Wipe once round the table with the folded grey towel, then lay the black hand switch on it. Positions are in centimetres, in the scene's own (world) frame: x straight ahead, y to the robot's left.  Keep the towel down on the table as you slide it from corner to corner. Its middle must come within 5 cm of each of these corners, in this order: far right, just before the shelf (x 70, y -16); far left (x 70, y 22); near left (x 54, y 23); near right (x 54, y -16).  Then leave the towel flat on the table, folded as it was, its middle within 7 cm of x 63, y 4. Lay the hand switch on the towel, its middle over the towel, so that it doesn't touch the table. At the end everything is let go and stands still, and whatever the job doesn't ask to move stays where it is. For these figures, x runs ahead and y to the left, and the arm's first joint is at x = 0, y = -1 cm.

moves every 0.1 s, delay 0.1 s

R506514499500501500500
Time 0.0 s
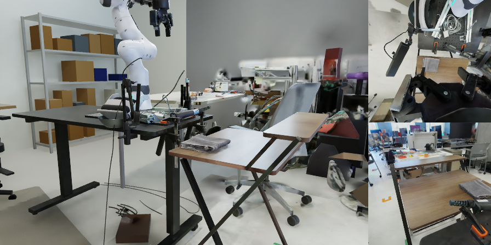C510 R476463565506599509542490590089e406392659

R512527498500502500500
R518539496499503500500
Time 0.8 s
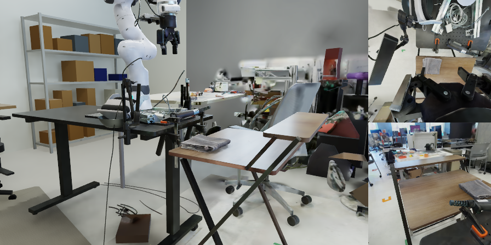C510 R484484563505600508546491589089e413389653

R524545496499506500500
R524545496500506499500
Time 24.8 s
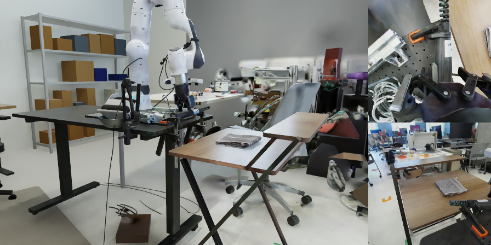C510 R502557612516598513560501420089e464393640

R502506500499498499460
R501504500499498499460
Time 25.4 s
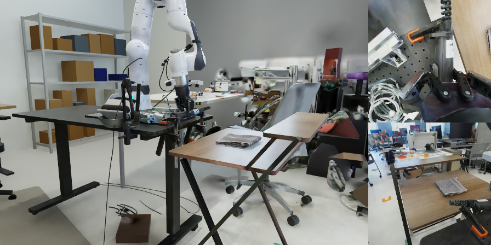C510 R503559612515598513561501421050e467394640

R501500500500499499460
R501500500500499500460
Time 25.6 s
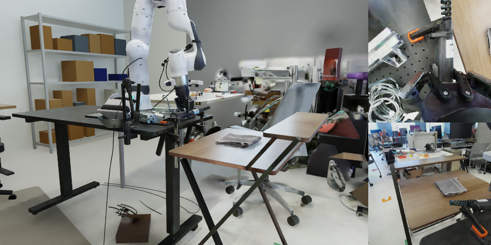C510 R503559612516598513561501421050e467394640

hold
hold
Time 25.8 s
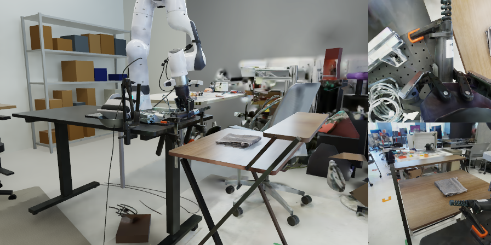C510 R503559612516598513562500421050e467394640

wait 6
R502486499
R502471497
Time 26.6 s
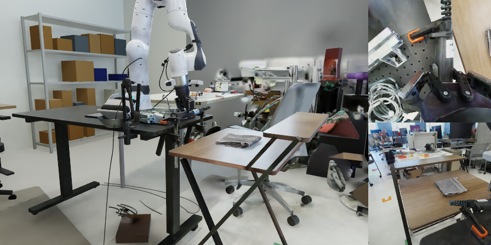C510 R503558612515598513562501422050e467394640

R510462492
R517455489500504497490
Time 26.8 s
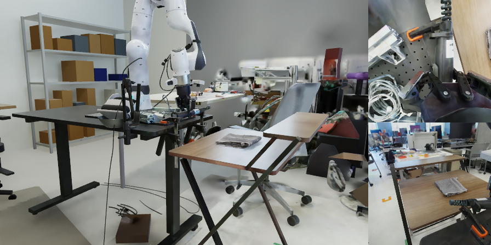C510 R504557610512598513565502424050e465393639

R527462486501505495490
R533473484501505494490
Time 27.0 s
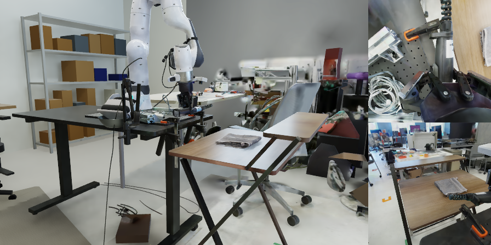C510 R507552607511599512565502424050e460391638

R535484480502505496490
R538492474501508498490
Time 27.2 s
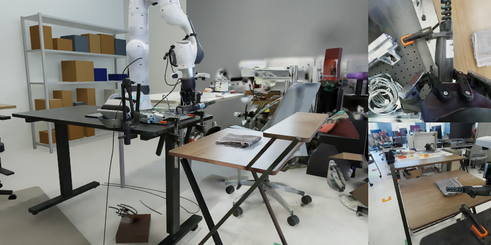C510 R510549605513598512564501423050e456390638

R540498469500510500490
R540502466500512502490
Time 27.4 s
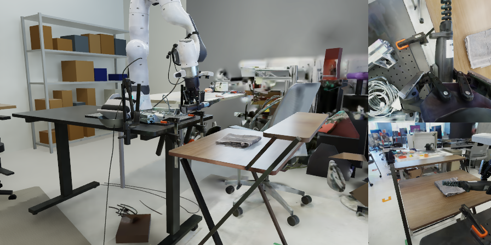C510 R517547602516598512562500422050e458391637

R541504465500513503490
R541504465499513503490
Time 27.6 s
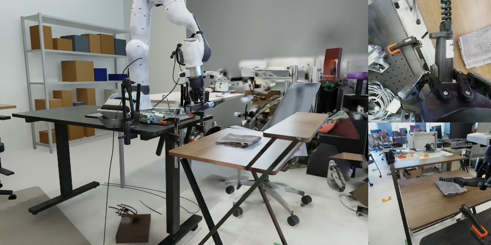C510 R522547597516598511559500419050e463393637

R541504465499513502490
R541505465499513502490
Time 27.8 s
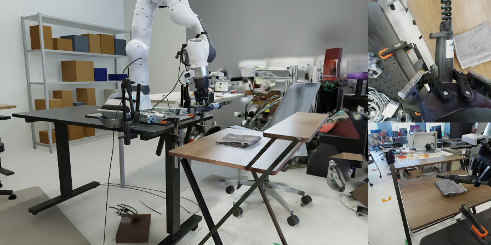C510 R528548593515598510554500416050e468395637

R541506465500513502490
R541507465500513502490
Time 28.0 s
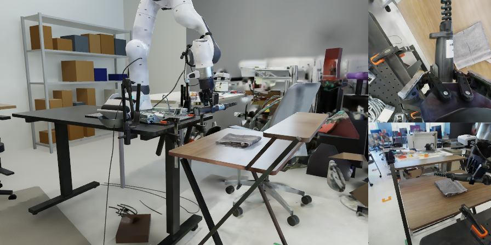C510 R534549588515598509550500414050e474398637

R541509465500514502490
R541511465499514502490
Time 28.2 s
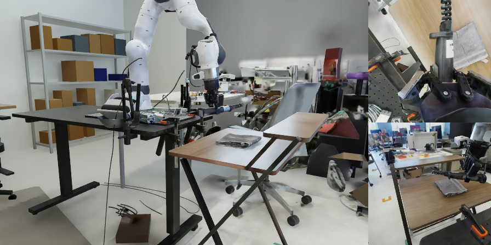C510 R539551584514599508546500411050e479401636

R541515466499514502490
R541518467499513502490
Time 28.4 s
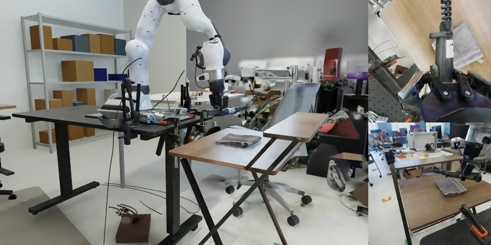C510 R545552579514599506541500409050e484405636

R540521468500513502490
R540524469500514501490
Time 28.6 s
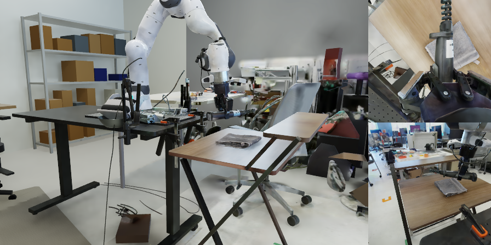C510 R550555575513599505536500407050e489409635

R540525470500514501490
R535528475500511500490
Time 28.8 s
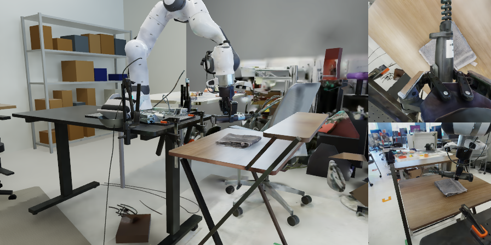C510 R554559571511599504532500405050e494415634

R530528481501508499490
R524526486501506498490
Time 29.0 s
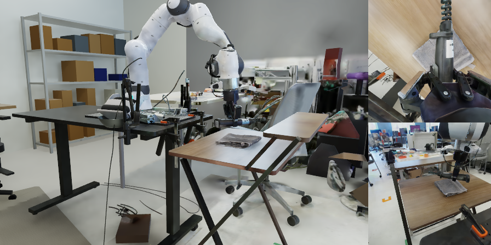C510 R558564567510599503529500404050e498420632

R518516491501505498490
R515511494501505497490
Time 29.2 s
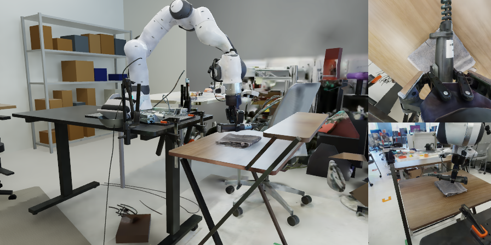C510 R560569565509600502528500404050e501425631

R513507497501505497490
R512506498502505496490
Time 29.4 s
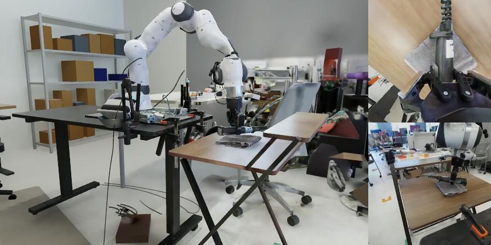C510 R561572565509600502528500404050e503428630

R510505498501505496490
R509504497501504496490
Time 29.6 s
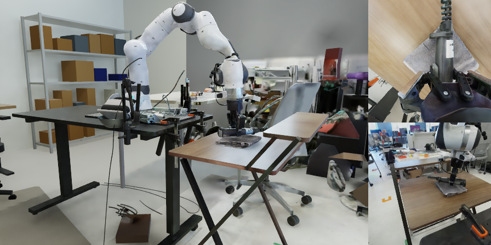C510 R562573565509600503527500404050e503429630

R509503497500504497490
R509503496500504497490
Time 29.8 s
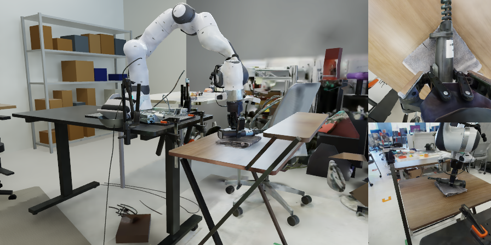C510 R562576565509600504527501404050e504431629

R509503497500503496490
R509500497500504496490
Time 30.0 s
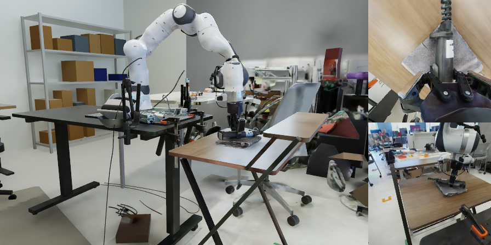C510 R562577565509600504527501404050e504432629

R509498497500503496490
R508497496499503496490
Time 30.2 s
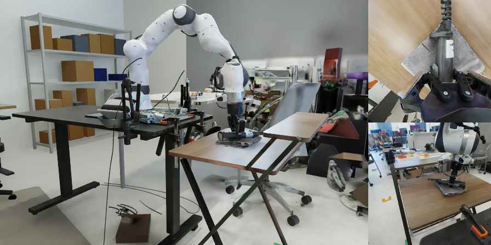C510 R562577565509600504526502404050e504432628

R508496497499503496490
R508496497499503496490
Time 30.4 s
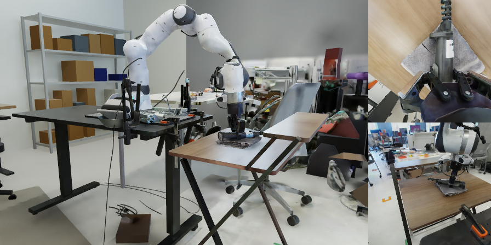C510 R562578565509600504526502403050e504432628

R508496497499503497490
R506496497499502497490
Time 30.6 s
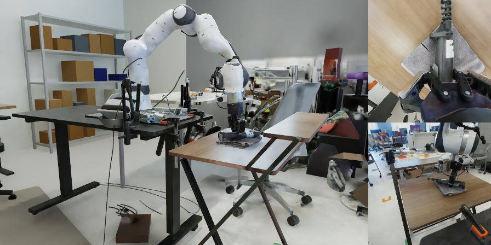C510 R563577565510599504525501403050e504432628

R504497498
R502497499
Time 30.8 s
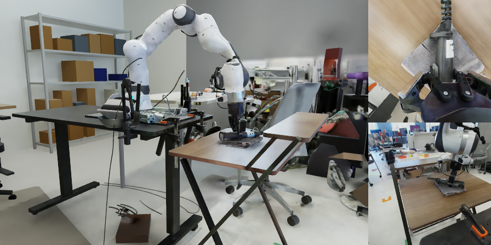C510 R564577564511599503524500403050e504432628

R500497500
R500497500
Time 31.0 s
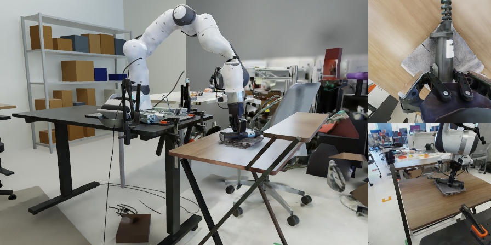C510 R564577564512599503524500403050e504432627

R500497501
R500497501
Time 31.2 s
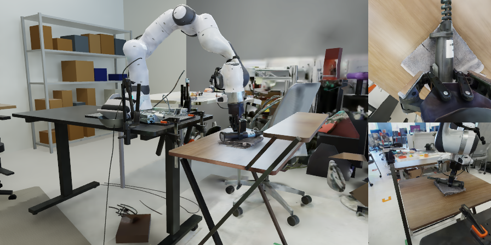C510 R564577564512599503524500403050e504432627

R499497501
R499497501
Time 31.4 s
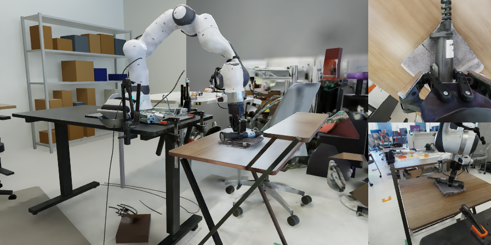C510 R564577564512599503524500403050e504432627

R499498501
R499498501
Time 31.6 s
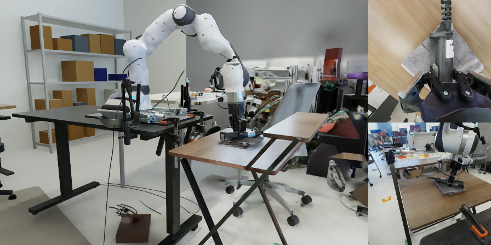C510 R564577564512599503524500403050e504432627

R499498501
R498499501
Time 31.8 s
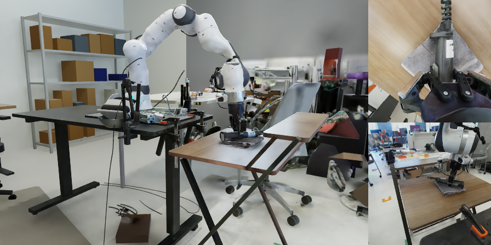C510 R564577564512599503524500403050e504432627

R498499501
R498500501
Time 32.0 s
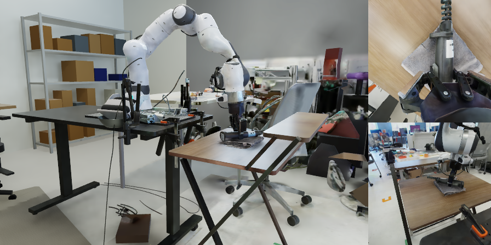C510 R565577564512599503524500403050e504432627

R498500502
R498500502
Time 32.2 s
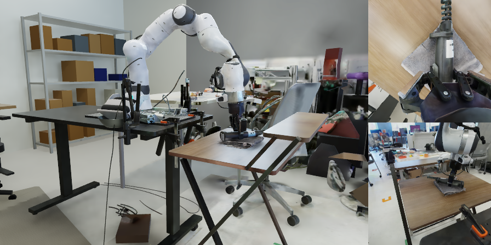C510 R564577564512599503524500403050e504432627

R498500502
hold
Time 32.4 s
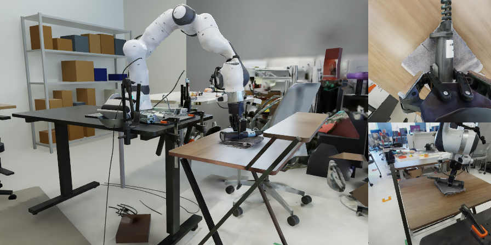C510 R564577564512599503524500403050e504432627

hold
hold
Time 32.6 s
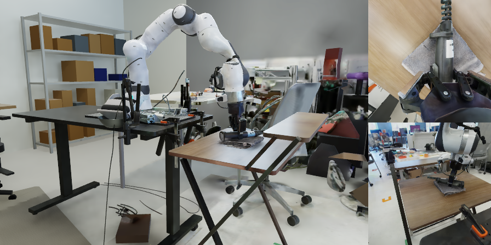C510 R564577564512599503524500403050e504432627

hold
hold
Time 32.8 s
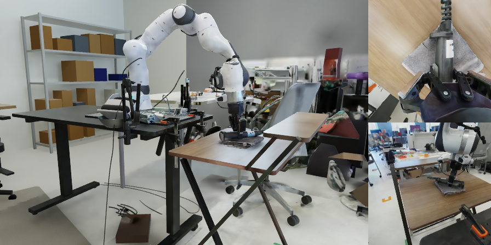C510 R564577564512599503524500403050e504432627

hold
hold
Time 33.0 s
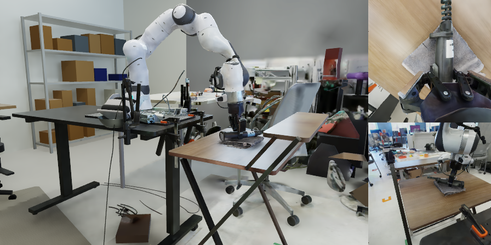C510 R564577564512599503524500403050e504432627

hold
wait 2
R500500500500500500531
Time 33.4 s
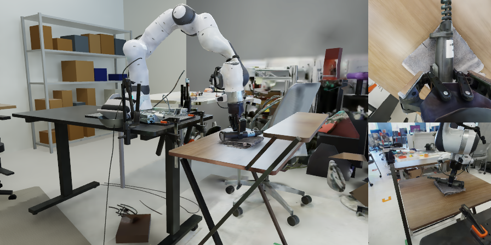C510 R564577564512599503524500403050e504432627

R500500500500500500531
R500500500500500500531
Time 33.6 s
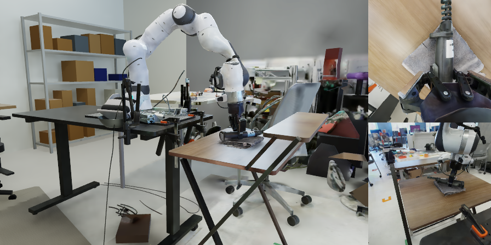C510 R564577564512599503524500403054e504432627

R500501500500500501522
R498503500500500501514
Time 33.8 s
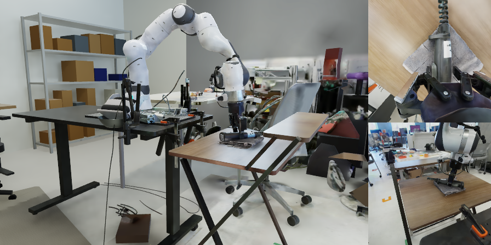C510 R564576564513599503524500403071e504431627

R497504500500500501505
R498504500
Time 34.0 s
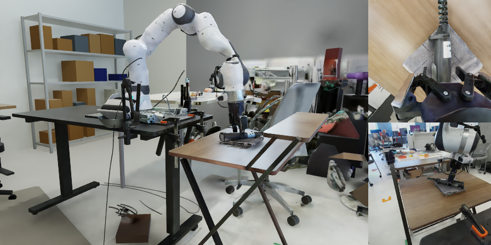C510 R565576564513599503524500403080e503431627

R499504500
R500503499
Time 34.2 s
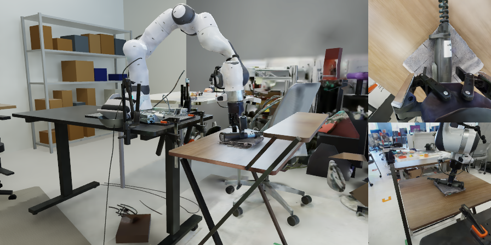C510 R564576564513599503524500403080e503431627

R500503499
R500503499
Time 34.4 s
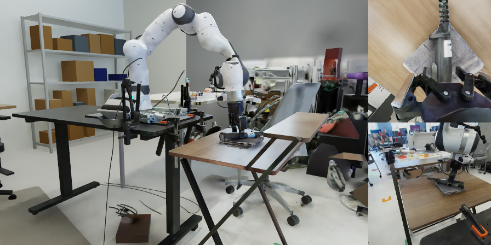C510 R564576564513599503524500403080e504431627

R500503499
R500502499
R501487499
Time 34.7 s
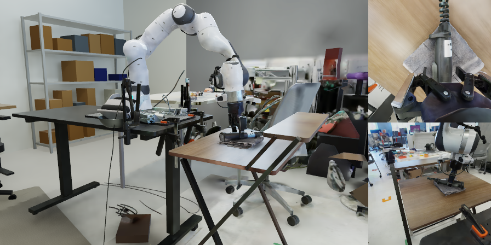C510 R564576564512599503524500403080e504431627

R501471499
R501447499
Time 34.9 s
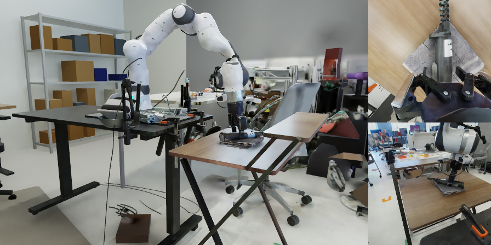C510 R564576564512599503524500403080e504431628

R501427502
R498414505
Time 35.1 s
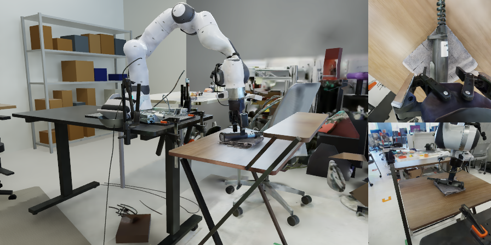C510 R565570562512599501526498403080e503428629

R495409508503503500500
R492433510503503500500
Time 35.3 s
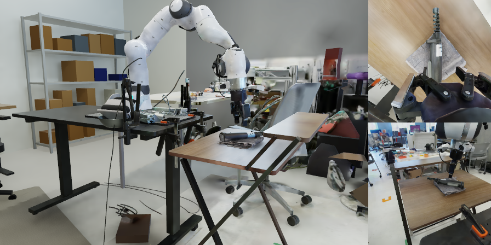C510 R566559561512599501526498404080e499422632

R491460511503503500500
R490483509502503500500
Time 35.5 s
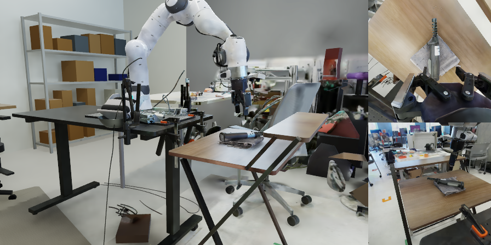C510 R567548562513599502526499403080e495416634

R490496507501503501500
R493499505
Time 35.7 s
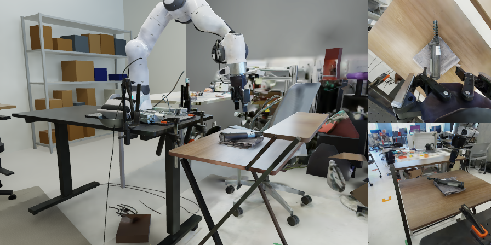C510 R566546563513599503526500403080e493414634

R496497503
R498495502
